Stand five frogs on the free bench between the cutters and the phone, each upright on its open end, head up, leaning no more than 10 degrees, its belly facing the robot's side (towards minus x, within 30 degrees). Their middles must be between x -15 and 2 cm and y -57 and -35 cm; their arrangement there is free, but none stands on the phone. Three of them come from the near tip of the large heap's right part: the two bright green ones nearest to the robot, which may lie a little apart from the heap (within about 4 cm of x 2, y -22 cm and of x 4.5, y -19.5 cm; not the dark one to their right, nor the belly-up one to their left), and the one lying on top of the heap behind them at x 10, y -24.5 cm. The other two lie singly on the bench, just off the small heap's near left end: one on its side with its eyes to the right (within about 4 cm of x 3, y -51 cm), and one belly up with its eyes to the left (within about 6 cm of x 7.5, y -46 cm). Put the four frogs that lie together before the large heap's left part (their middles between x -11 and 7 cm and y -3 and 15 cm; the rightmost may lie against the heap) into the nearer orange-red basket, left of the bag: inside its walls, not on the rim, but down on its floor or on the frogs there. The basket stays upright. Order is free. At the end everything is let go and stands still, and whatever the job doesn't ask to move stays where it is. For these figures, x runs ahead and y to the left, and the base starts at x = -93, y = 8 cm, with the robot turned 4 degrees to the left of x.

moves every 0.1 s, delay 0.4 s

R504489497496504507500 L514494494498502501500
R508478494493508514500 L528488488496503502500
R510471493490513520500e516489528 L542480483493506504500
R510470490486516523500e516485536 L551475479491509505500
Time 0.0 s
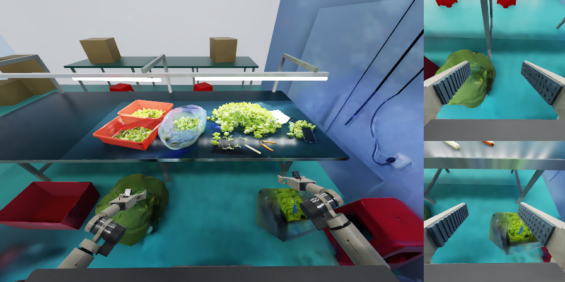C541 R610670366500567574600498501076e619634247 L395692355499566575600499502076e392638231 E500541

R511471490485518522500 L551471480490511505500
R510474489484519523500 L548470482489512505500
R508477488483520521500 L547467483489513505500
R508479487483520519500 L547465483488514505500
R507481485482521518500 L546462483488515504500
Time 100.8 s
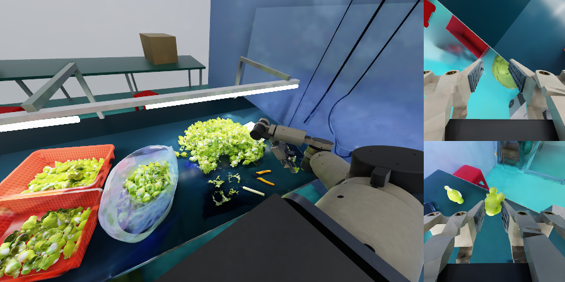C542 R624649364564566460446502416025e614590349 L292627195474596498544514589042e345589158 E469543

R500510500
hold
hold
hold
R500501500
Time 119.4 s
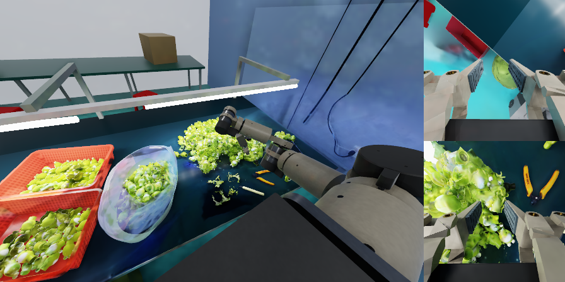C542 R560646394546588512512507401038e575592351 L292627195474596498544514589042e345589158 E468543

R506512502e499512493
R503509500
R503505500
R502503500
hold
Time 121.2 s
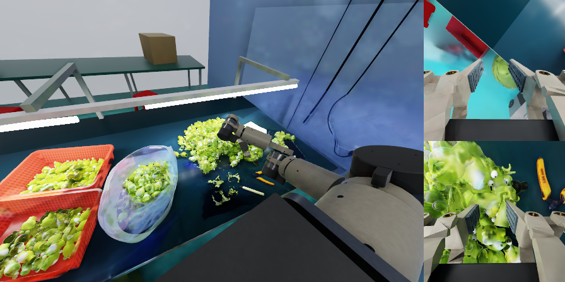C542 R565656397546588512512508401038e577599347 L292627195474596498544514589042e345589158 E468543

hold
R500500500500500500481
R500500500500500500481
R500500500500500500487
R500500500500500500490
R500500499500500500490
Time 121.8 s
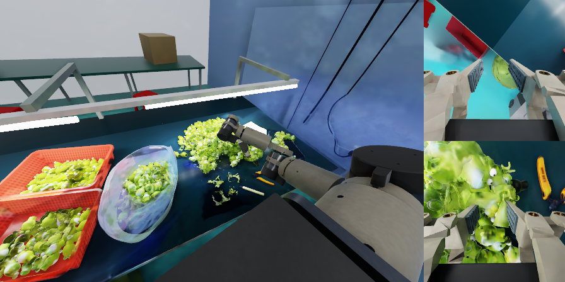C542 R565657396546588512512507401036e576600347 L292627195474596498544514589042e345589158 E468543

R500500499500500500491
hold
hold
hold
hold
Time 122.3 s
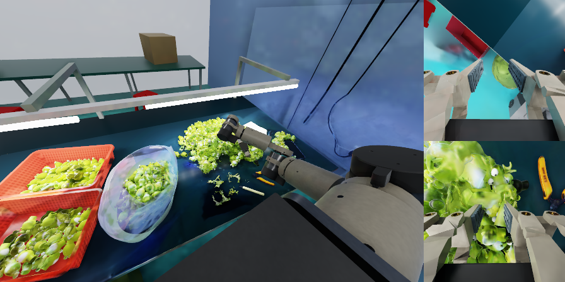C542 R565657397546588513513508401030e577600347 L292627195474596498544514589042e345589158 E468543

R500484493
R501467486500502500490
R507466487506514502490
R513469488511525504490
R520482491512527504490
R525495496512526503490e510512494
R526501497513527503490e511515492
R525504497514529504490
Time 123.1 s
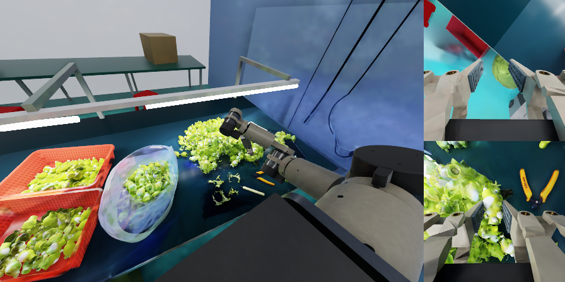C542 R568645391546588510497513401029e578599348 L292627195474596498544514589042e345589158 E468543

R524504499515528504490
R522503499516526504490
R522503499518527505490
R523504499520529505490
R523504498521528507490
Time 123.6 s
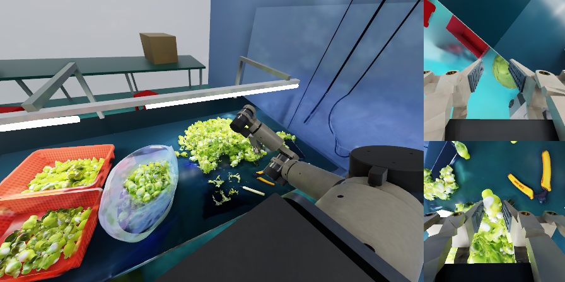C542 R581643389545589509447535423029e584605345 L292627195474596498544514589042e345589158 E469543

R521504498521527508490
R521504499522526509490
R521503499523526510490
R524504499525527512490e510524467
R525504499528528514490e509527458
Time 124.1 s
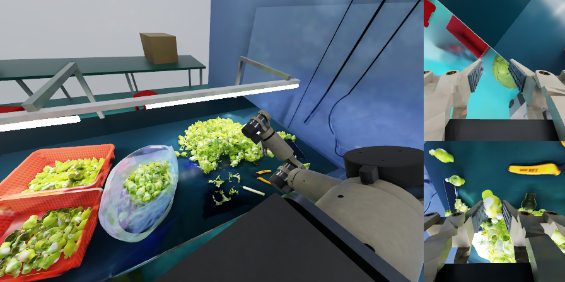C542 R593644389542589519414546478029e592614337 L292627196474596498544514589042e345589158 E469543

R525505497527526517490
R525505497526524517490
R528508497526523519490
R529513497527522520490
R522516495520517516490e495512438
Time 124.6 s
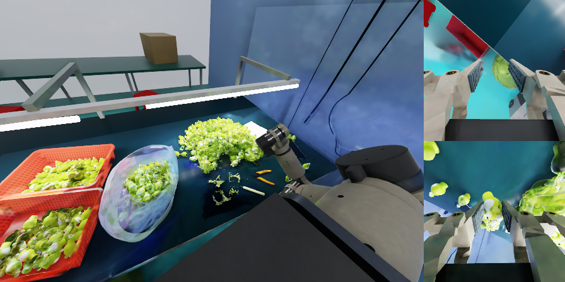C542 R605645389536583542411518542028e599626319 L292627196474596498544514589042e345589158 E469543

R513519495512511511490e489507453
R506519497505505506490
R502519498500501501495
R501510499500500500495
R500503499500500500495
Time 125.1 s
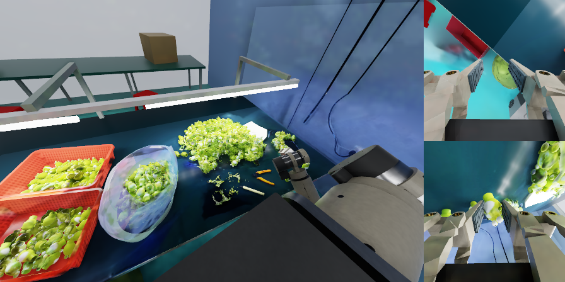C542 R618651389531570564436465568027e603635290 L292627196474596498544514589042e345589158 E469543

R500500500500500500505
hold
hold
R499501500
R500502500
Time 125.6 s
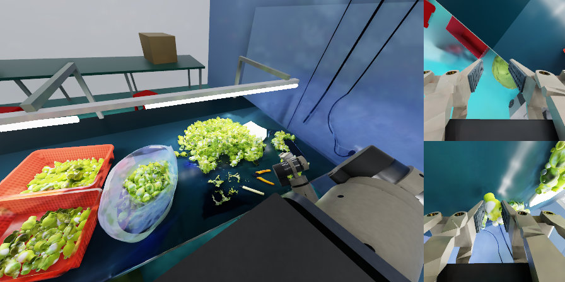C542 R619656389530569565439462569025e603635283 L292627196474596498544514589042e345589158 E469543

R500502500500500499500
R500502500
R499503500500500498500
R500502500
R500502500
R500502500499500499500
hold
R499501501
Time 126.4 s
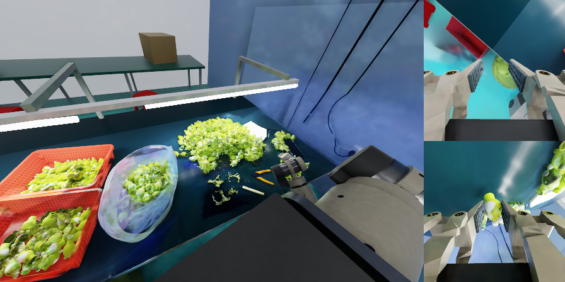C542 R619657389532568565438463569025e602635282 L292627196474596498544514589042e345589158 E469543

R500502500500500498500
R500502500
R499503500
hold
R500502500500500499500
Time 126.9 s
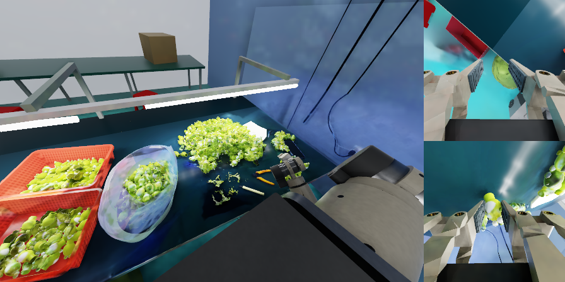C542 R619658389533569565437465569025e602635282 L292627196474596498544514589042e345589158 E469543

R500502500
hold
R500502500
R500503500
R500502500
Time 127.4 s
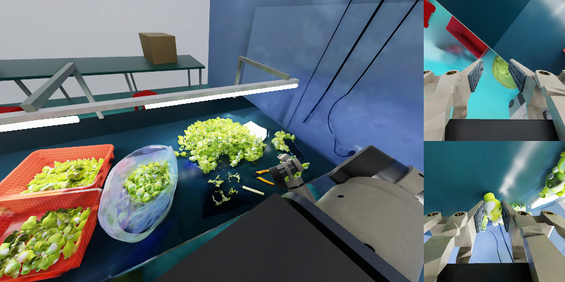C542 R619659389534568565437466569025e602635281 L292627196474596498544514589042e345589158 E469543

hold
R499502500
R499503500
R500500500
R500500500
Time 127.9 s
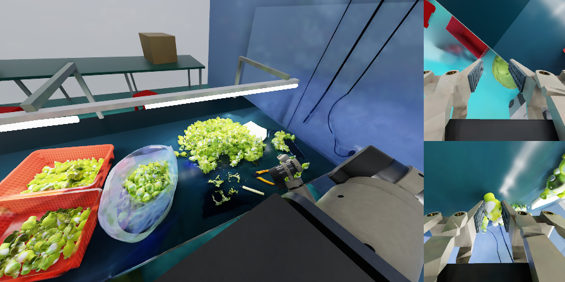C542 R619660389534568565437466569025e602635281 L292627196474596498544514589042e345589158 E469543

R499500501
R499499500
R500498499
hold
hold
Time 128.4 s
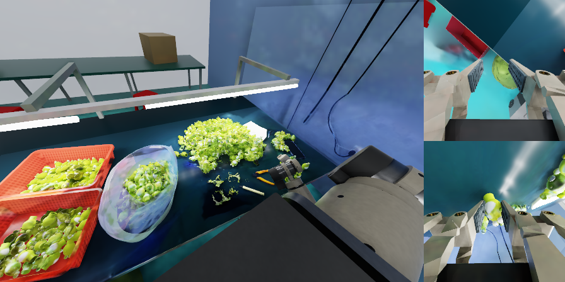C542 R619660389535568565437466569026e602635281 L292627196474596498544514589042e345589158 E469543

hold
R499501500500500500518
R500500500500500500518
R500500500500500500514
hold
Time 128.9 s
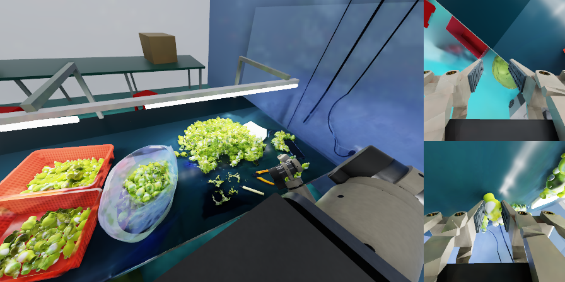C542 R619660389535568565437466569026e602635281 L292627196474596498544514589042e345589158 E469543

hold
hold
hold
hold
hold
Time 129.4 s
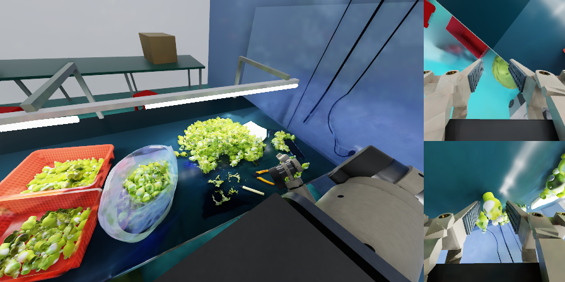C542 R619660389535568565437466569042e602635282 L292627196474596498544514589042e345589158 E469543

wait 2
R496486493
R492472486
R492468488496501501500
R494469492491502502500
R497476498487504503500
R499485500484505504500e477485573
R502488501481507504500e478477572
R503490501479508504500
R504489501480509503500
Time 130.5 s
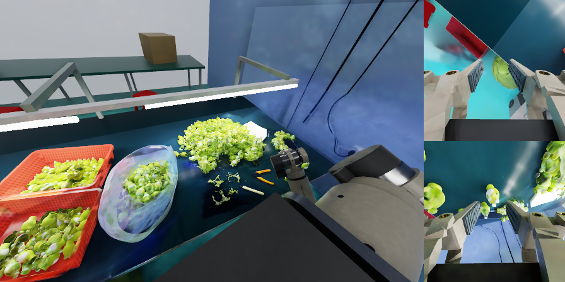C542 R616647382535575555439473575042e597634296 L292627196474596498544514589042e345589158 E469543

R505490500481509503500
R507490499481511503500
R509489499482514502500e492466538
R514487499492520503500e495471528
R517485499501525504500
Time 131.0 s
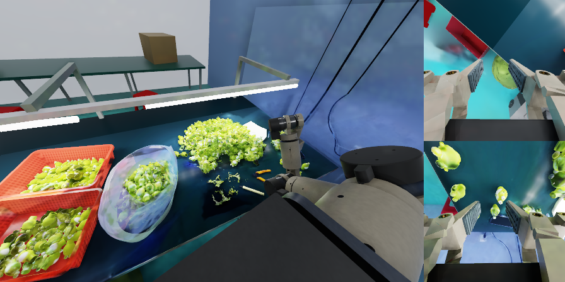C542 R618642381536592518452502588043e589621330 L292627196474596498544514589042e345589158 E469543

R518486499510521505500
R517488500516516505500
R516491499510509502500
R514492498504503501500
R508495499
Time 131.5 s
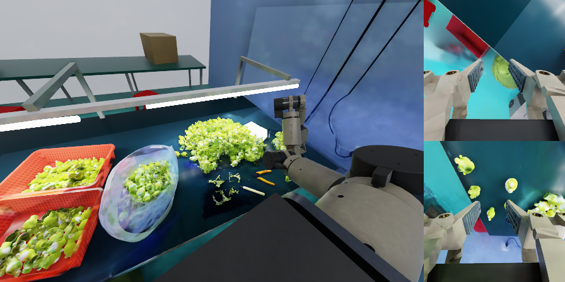C542 R625635380530595492484513598043e589607346 L292627196474596498544514589042e345589158 E469543

R502498500
hold
hold
hold
hold
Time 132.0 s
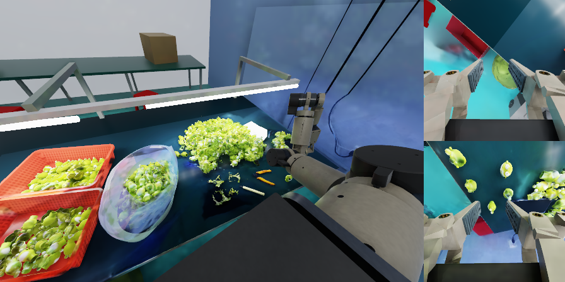C542 R631631380526597502496500600043e593606347 L292627196474596498544514589042e345589158 E469543

hold
hold
hold
hold
hold
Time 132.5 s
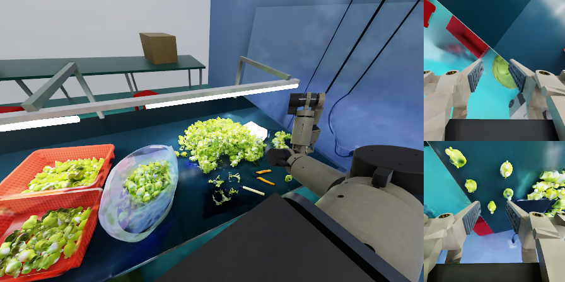C542 R631631380526597502495500600043e593606347 L292627196474596498544514589042e345589158 E469543

hold
hold
hold
hold
hold
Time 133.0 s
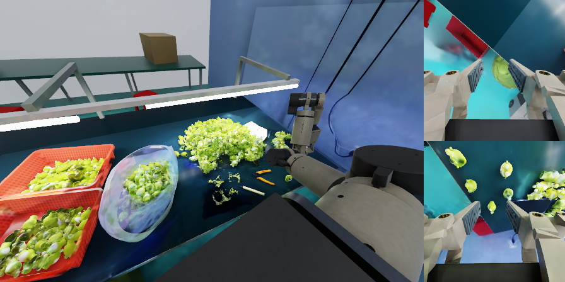C542 R631631380526597502495500600043e593606347 L292627196474596498544514589042e345589158 E469543

done
